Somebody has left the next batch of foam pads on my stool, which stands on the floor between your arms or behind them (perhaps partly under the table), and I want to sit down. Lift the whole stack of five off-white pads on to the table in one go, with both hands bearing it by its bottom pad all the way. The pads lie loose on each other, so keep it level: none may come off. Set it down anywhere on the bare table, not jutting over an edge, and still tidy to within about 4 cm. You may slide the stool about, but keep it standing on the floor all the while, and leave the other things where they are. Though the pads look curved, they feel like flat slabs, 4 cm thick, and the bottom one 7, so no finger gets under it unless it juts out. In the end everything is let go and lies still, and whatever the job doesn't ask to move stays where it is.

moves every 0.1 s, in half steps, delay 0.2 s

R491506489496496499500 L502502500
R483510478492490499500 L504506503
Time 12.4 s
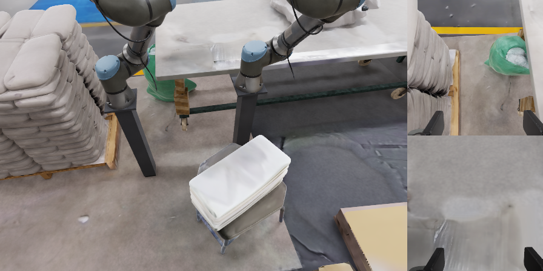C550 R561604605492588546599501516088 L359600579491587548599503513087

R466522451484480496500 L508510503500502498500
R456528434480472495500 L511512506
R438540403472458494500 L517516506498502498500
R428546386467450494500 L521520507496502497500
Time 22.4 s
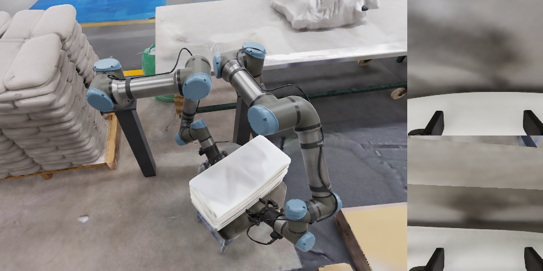C550 R552779370450552569419500441088 L523779411543568441581500559087

R498496500
R498496500
R500496498 L502500498
R500494498
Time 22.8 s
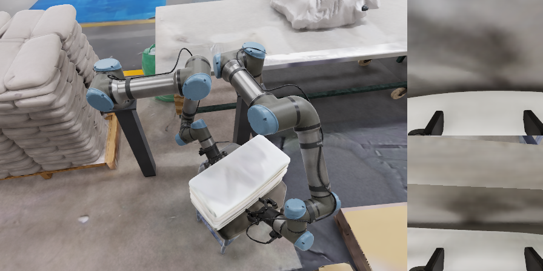C550 R552779371450552569419500441088 L523779410543568441581500559087

R500494498
R500494498
R498496498
R498496500
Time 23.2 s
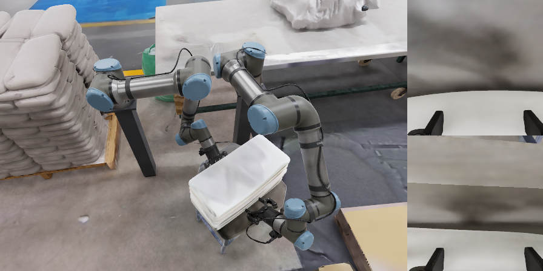C550 R552779371450552569419500441088 L523779410543568441581500559087

R498496500
R498496500
R498494500
R498494500
R498496500
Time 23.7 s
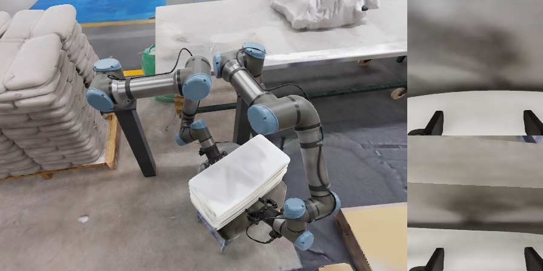C550 R552779371450552569419500441088 L523779410543568441581500559087

R498496498
R498496498
R498496500
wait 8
R498496502
R498496502
R498496502
R498496500
R498496500
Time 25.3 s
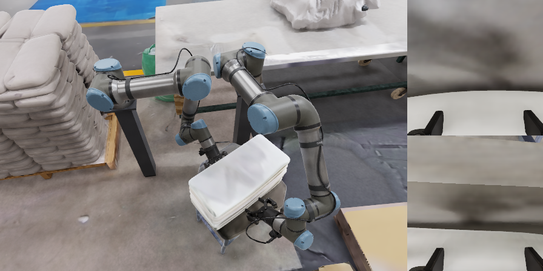C550 R552779371450552569419500441088 L523779410543568441581500559087

R498496500
R498496502
R498496502
R498496502
R498496500
R498496500
R498496502
R498496502
R498496502
R498496500
R498496500
R498488500 L500490498
R498482502 L500482498
R497466504 L500466498498498498500
R497454504 L503456496497498496500
R499448510502490502500 L491448493493488493500
R500450514502480502500 L481448487491482491500
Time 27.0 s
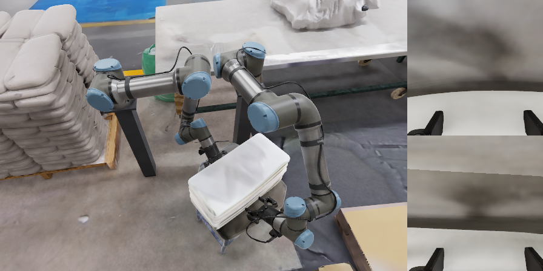C550 R552775371450552569419500441088 L522775410544568441580500560088

R501458520502472502500 L472456484491474491500
R499464520500472500500 L470466484493472493500
R497470522500472500500 L468470484495470493500
R497470522502472500500 L470470484495472493500
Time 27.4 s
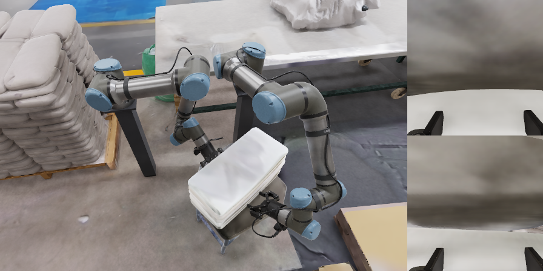C550 R552767374439552560430500428088 L517767408556562446569500572088

R495470524502472500500 L470472484495472493500
R495470524502470500500 L470472482495472493500
R491470523500470500500 L470472482497470494500
R491470523500470502500 L470470480497470494500
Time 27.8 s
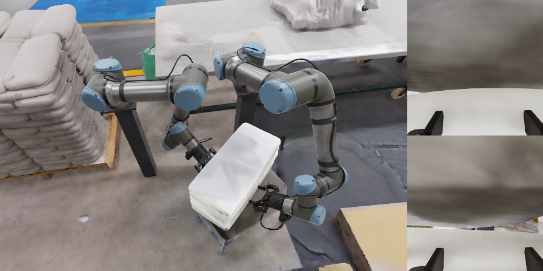C550 R552763378430552550442500418088 L512763405566559454557500582088

R489470523500472502500 L472470480497470494500
R489470523500472500500 L473468478495472491500
R487470523500472500500 L475466479497472492500
R485470522500470500500 L475466477497472492500
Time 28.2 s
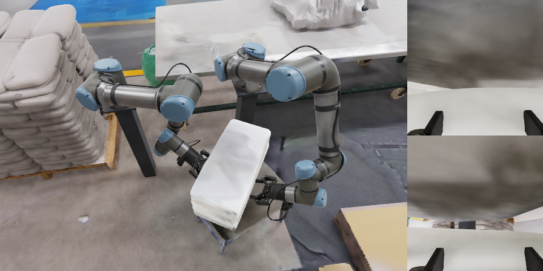C550 R550758383421551534460500408088 L505758401577556468539500592088

R483470520500472500500 L477468477497472492500
R481472520500474500500 L479470477497474492500
R484474518500478500500 L482472480497476492500
R484478516500478500500 L486474482499478494500
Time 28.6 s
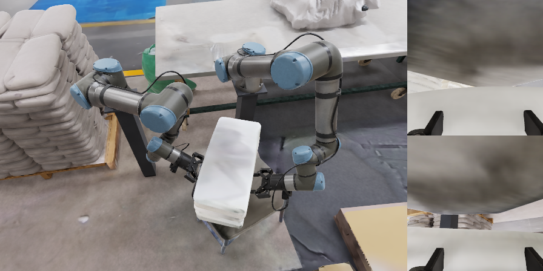C550 R547753387417551520477500403088 L500754397583552481523500597088

R486480512500482500500 L490478485499482494500
R487484508500486500500 L492480487499486496500
R491488505498492500500 L497484492499490496500
R492492503500494500500 L499488494498494498500
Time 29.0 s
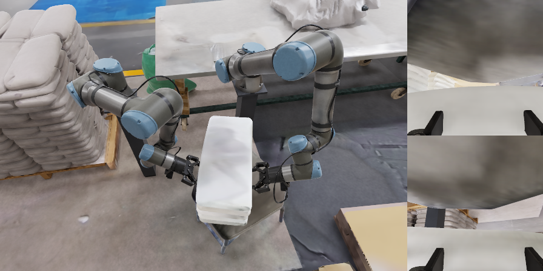C550 R545751389415552512486500401088 L497751395586550489513499599088

R494492501 L503490496
R494494499 L503490496498496498500
R496494499 L504492499
R496496499 L504492499
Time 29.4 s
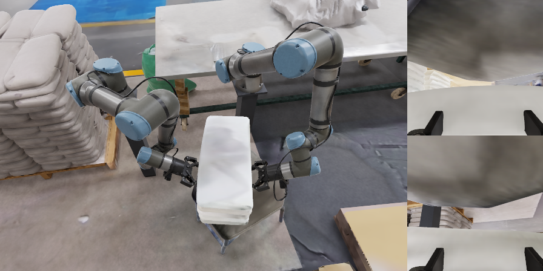C550 R544750390415552510489500401088 L496750394586550491511500599088

R496496499 L506494501
R496496499 L506494501
R496496499 L506494501
R496496499 L506494501
R496496499 L506494501
R496496499 L506494501
R496496499 L506494501
R496496499 L506494501
R496496499 L506494501
R496496499 L506494501
R494494501500496502500 L502492498
R491494505500492502500 L499492496500494498500
R485492510500486500500 L491490489500486498500
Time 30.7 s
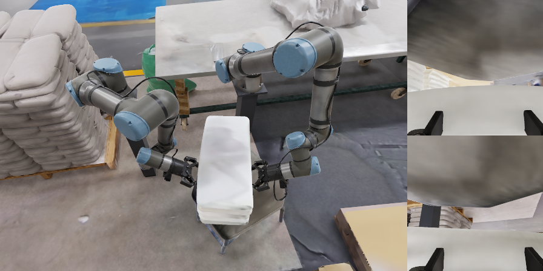C550 R544750390415552509489500401088 L496750394587549491510500600088

R482490512500482500500 L486488482500480498500
R476488513500478500500 L482484480498478498500
R476488513500478502500 L482484480498478498500
R474488511498478500500 L483486478498478500500
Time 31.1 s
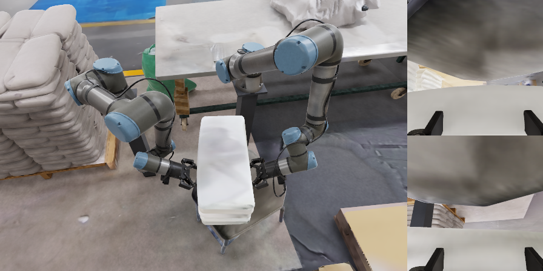C550 R541749392414552501500500400088 L493749391587549500500499600088

R477488509498480500500 L486486480498478500500
R475488509500480500500 L484486480500478498500
R473488509500480502500 L484484480500478498500
R471488508500478502500 L483484478500478498500
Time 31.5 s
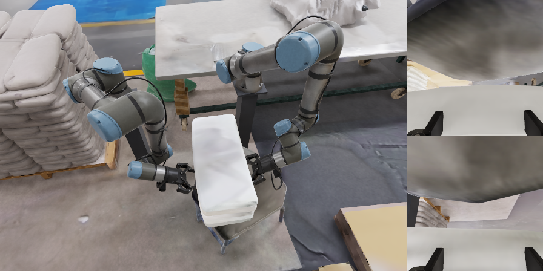C550 R536748395415552488514500401088 L489748387586549513485499599088

R471490506498478500500 L482484480498480498500
R469490506500480500500 L482486480498480498500
R469490506500480500500 L482486480498480498500
R467490506500482502500 L484486480500480498500
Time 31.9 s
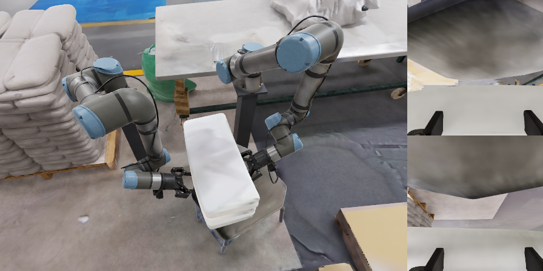C550 R531746396418552477527500404088 L485747383584549523473500596088

R467490506500480502500 L484486480500480498500
R473492503500486502500 L490486485500484498500
R473492503500486500500 L490486485498484498500
R474492501500486500500 L490486487500484498500
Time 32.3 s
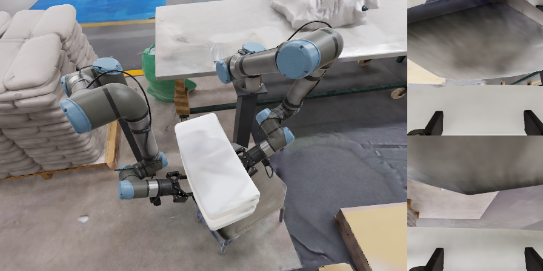C550 R526745397420552469537500407088 L481745379581549532463499593088

R467490502498482500500 L486486482500482498500
R467488502498482502500 L486486482500482498500
R469488502498484502500 L488486484500482498500
R471488502500484502500 L488486486500484498500
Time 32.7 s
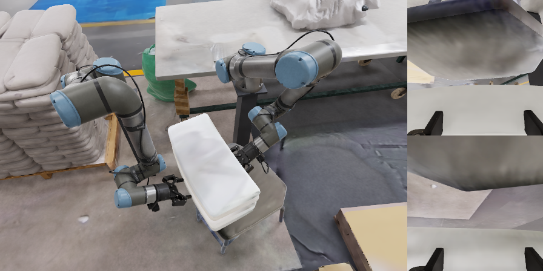C550 R521744398424552461545500411088 L479744376578549540455499589088

R471490502500484502500 L490486487500484498500
R469490504500484502500 L488488486500484498500
R467490504498484500500 L488488484500482498500
R467490504498484500500 L488490486500482500500
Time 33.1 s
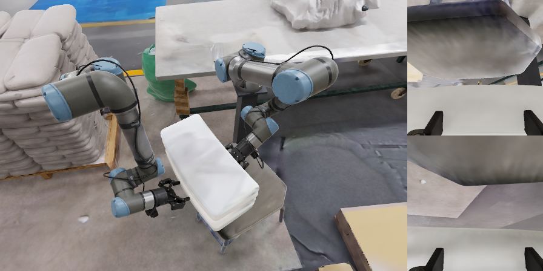C550 R515742399428552453555501417088 L475743373573549548445499584088

R469490504498484500500 L490488487500482500500
R471490504500484502500 L491488489500482500500
R471490504500484500500 L491490491500482498500
R471492506500484500500 L491490491500484498500
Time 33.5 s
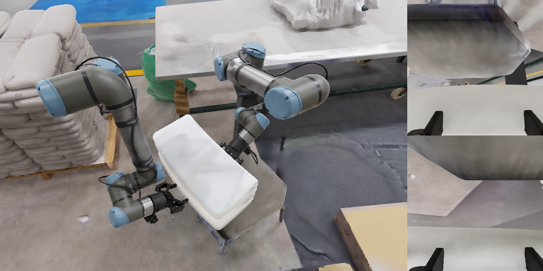C550 R510741400433552447562500422088 L473741370568549555437499578088

R473492507498484500500 L491490491500484500500
R473492507498484500500 L493490493500484500500
R473490507498482500500 L493490493500482500500
R471490508498482500500 L495490495500482500500
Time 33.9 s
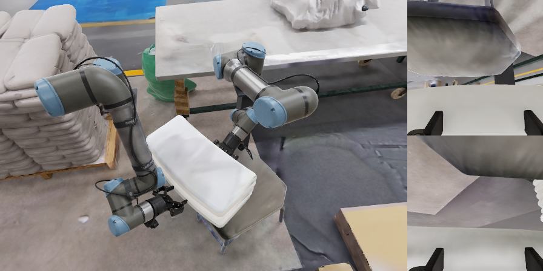C550 R505740402439552440570500429088 L471740368562548562430499571088

R473492509498482500500 L495494495500482500500
R475492507500486500500 L498496498500484500500
R477492507500484500500 L500496500500484500500
R477490509500484500500 L502494502500482500500
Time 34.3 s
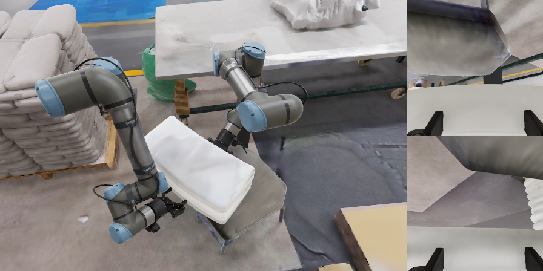C550 R499739404446552434578501437088 L470738366555549568422500562088

R474488511498480500500 L501494504500480500500
R474490513498482500500 L503494506502480500500
R479490507496484499500 L501496506502484500500
R481490508498486500500 L505496509502484500500
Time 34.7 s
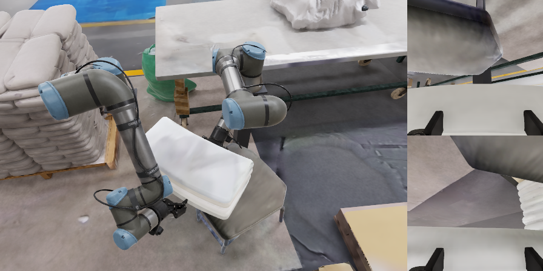C550 R495738407453552429584501446088 L469737366547549573416500554088

R481488510498484500500 L505496511500484500500
R478486513498480500500 L506494513500480500500
R478486513496480499500 L506494513502480500500
R485486508496486499500 L507496511502484500500
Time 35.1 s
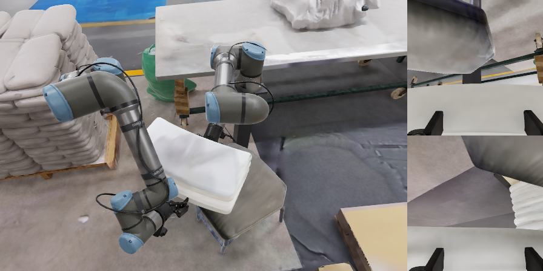C550 R491737410461553425589501454088 L470736367540549577411501546088

R485486508496486499500 L506496513502486502500
R484486512498484502500 L508496517500484500500
R480486518498480502500 L510494519502482500500
R482486518498480502500 L511494522502480500500
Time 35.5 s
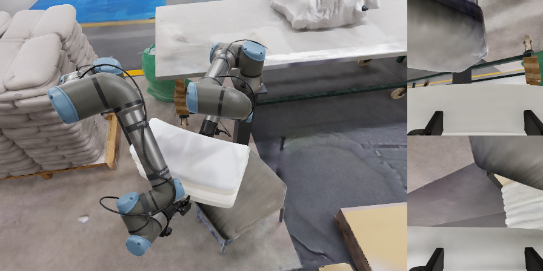C550 R488736413469552421593500463088 L471735368532549581407500537088

R484488512498484500500 L508496517502484502500
R484482514498484500500 L509490521500484502500
R484476516498484500500 L509486523502484500500
R481466526498480502500 L512476534502480500500
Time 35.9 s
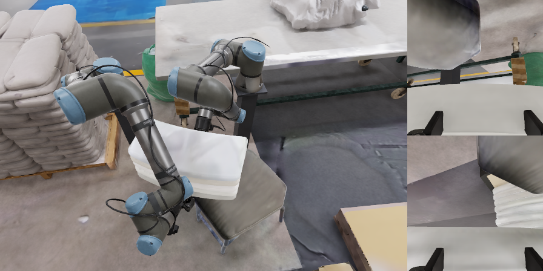C550 R485735417477553418596500473088 L472734371524549584404500527088

R482464530498478502500 L515470536502478500500
R481458540498478502500 L516466548502478502500
R482456546496476501500 L519462555502476502500
R485450554496478501500 L518458565502478502500
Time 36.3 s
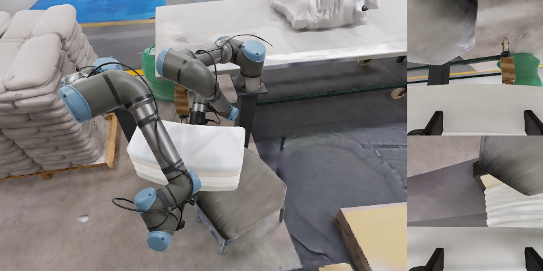C550 R482730424487553416599500485088 L475729376513549586401501515088

R486448561498478502500 L519454571502478500500
R489444567498482502500 L516450579502482500500
R491442571498482502500 L517448583502482500500
R493442572498484502500 L515448585500486502500
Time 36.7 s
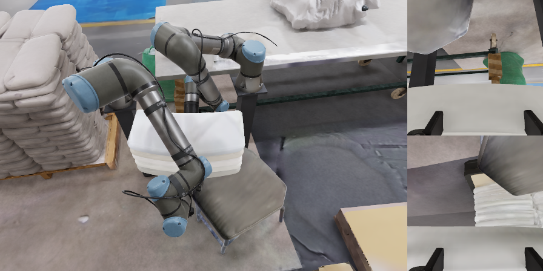C550 R479721437499552415600500499088 L479720389501549587400501501088

R493442572498484500500 L513448582500486502500
R493442572498486502500 L509448582500488502500
R494442574498488502500 L509448584502488500500
R494442574498490502500 L509448584502490500500
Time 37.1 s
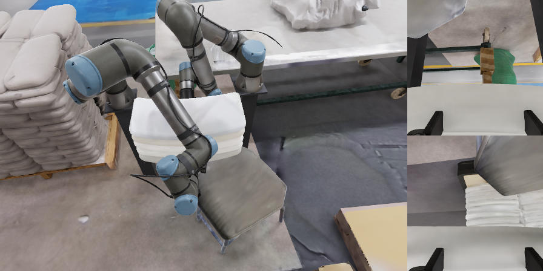C550 R477713450506552415600499507088 L481712401494549587400500493088

R494442574498490502500 L507448584502490500500
R492440576498490502500 L505446587502490502500
R492438580498492502500 L504444591500492502500
R491436584498492502500 L502442593500494502500
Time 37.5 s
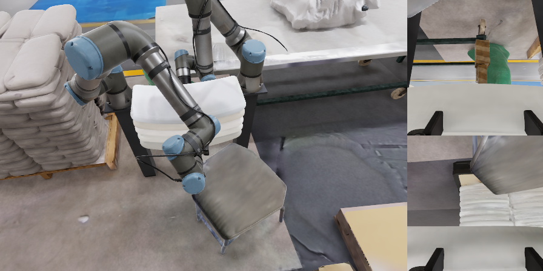C550 R476703466511552415599499513088 L482702418488549587401500486088

R491436584498494502500 L500442593500494500500
R489436583498494502500 L498442595
R489440583 L498444595502496500500
R489440585500496502500 L496442594
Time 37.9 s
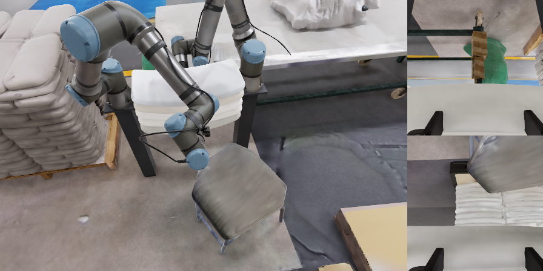C550 R475693480514552416599499516088 L483693432485549586401500483088

R491440586 L496442594502496502500
R489438585 L494442594
R489438585 L492442594
R487438585 L490442593
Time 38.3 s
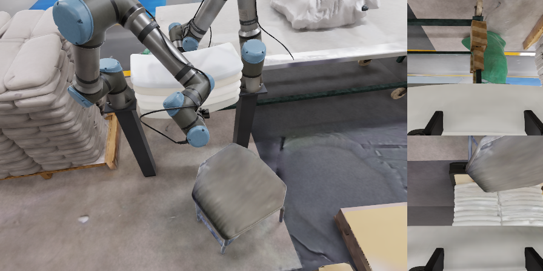C550 R474683496515552416598500518088 L482683448483549586402500481088

R487440587500498500500 L490442593
R485440585 L488444591
R485442583 L488444589
R488450573 L488450579
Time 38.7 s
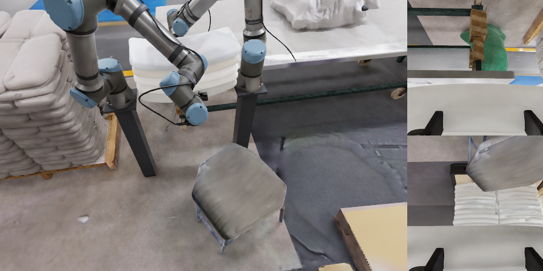C550 R471673512516552416598500519088 L480673464483549586402500481088

R489456565 L491454571
R489464551 L491464557
R490468543 L492468549
R494478528 L495478536
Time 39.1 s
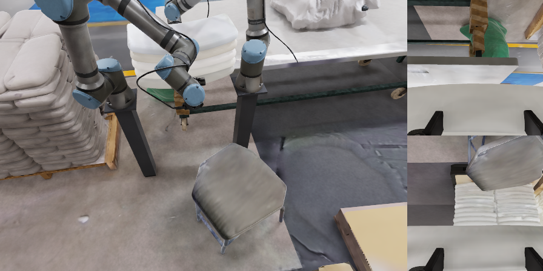C550 R469664525516552416598500519088 L478664478483549586402500481088

R495482520 L496484528
R497490508 L498492516
R498494502 L499494510
L501496504
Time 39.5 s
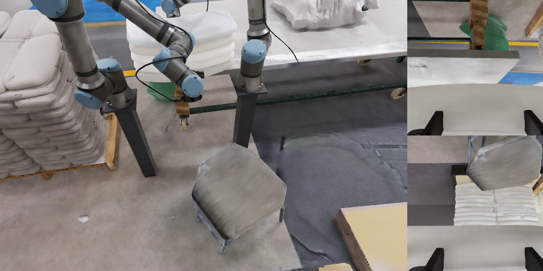C550 R469662529516552416598500519088 L477662481483549586402500481088

R498498498 L501498504
L501498504
L501498504
R500496498 L501498504
R500496498 L501498504
R498496498 L501498504
R498496498 L499498504
R498496498 L499498504
L499498504
L499498504
R499500508 L498502516
R497504520 L496504528
R496506530 L495506538
R496506530 L495506538500500498500
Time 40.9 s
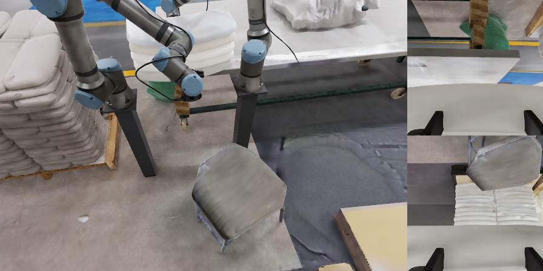C550 R468662531516552416598500519088 L477662483483549586402500481088

R496506530498502498500 L495506536
R496506530 L495506536
R497504524 L496504530
R497504524 L496504532502502500500
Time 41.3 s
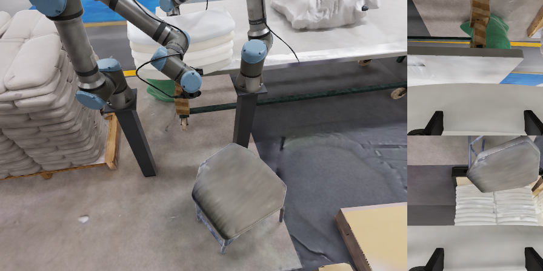C550 R468664537516551416598499518088 L476664489484549586402501481088

R497504524 L498506532
R496506530 L497506538
R498506530 L497506536
R498506530500502498500 L497506536502502498500
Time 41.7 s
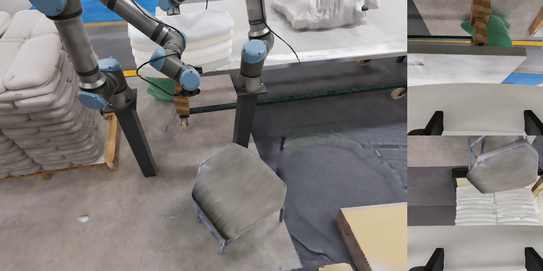C550 R467665542516552416598499518088 L476665494484549586402501482088

R498506528 L497506536
R496506528 L497506536
R496506528 L497504536
R498506528 L499506536
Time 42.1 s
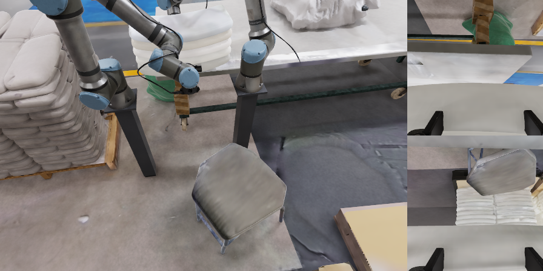C550 R467667548516552416599498517088 L475667500485549586402502482088

R500506528 L499506536
R502506529 L501506536
R502506529 L501506536500500498500
R502506529500502498500 L501506536
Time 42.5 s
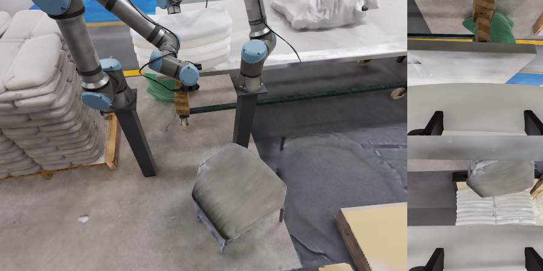C550 R467668553515552416599498517088 L475668506486549586402502483088

R500506530 L501506536
R500506528 L501504536
R500506528 L501506536
R505506527 L502506534502502500500
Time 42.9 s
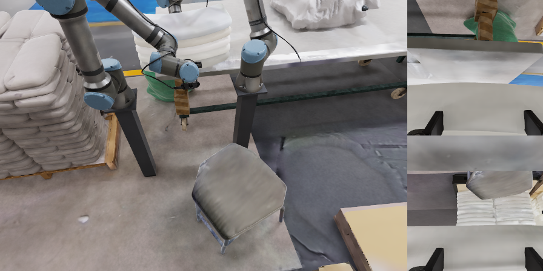C550 R468670559515552416599498516088 L475670512486549586402503483088

R507506527 L504506535
R507506527498500498500 L506506535
R506506529 L507508535
R506506529 L507508535502500498500
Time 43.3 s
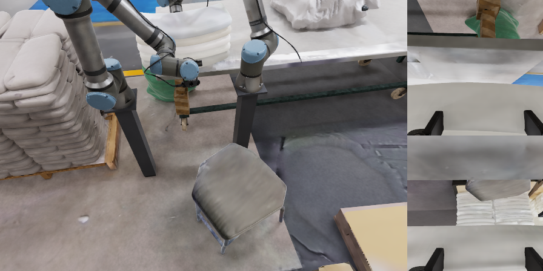C550 R469672565515552416599497516088 L476671517487549586401503483088

R509506527 L506508535
R509508527500502498500 L504508535
R509506527 L504506533
R511508526 L506506533
